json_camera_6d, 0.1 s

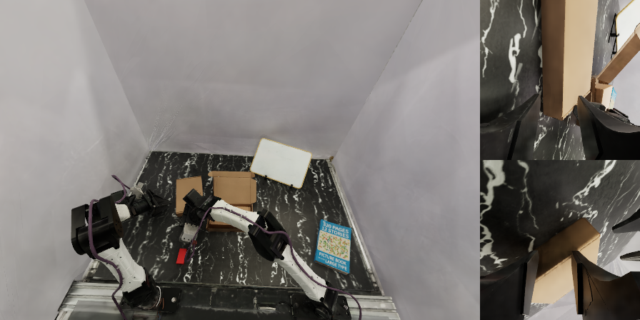R -240 257 920, -57 49 66, -82 -41 -41, 41. L -350 210 932, 57 -20 80, 51 -67 -54, 40. Camera 887, 3 -68 -73
{"right": {"position": [-0.240, 0.257, 0.920], "rotation": [-0.070, 0.770, -0.634, -0.816, -0.410, -0.408], "gripper": 0.041}, "left": {"position": [-0.350, 0.210, 0.932], "rotation": [-0.642, -0.714, 0.279, 0.512, -0.670, -0.537], "gripper": 0.040}}

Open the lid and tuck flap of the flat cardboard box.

{"right": {"position": [-0.242, 0.250, 0.908], "rotation": [-0.068, 0.769, -0.635, -0.812, -0.413, -0.412], "gripper": 0.040}, "left": {"position": [-0.346, 0.217, 0.940], "rotation": [-0.616, -0.744, 0.260, 0.570, -0.648, -0.504], "gripper": 0.040}}
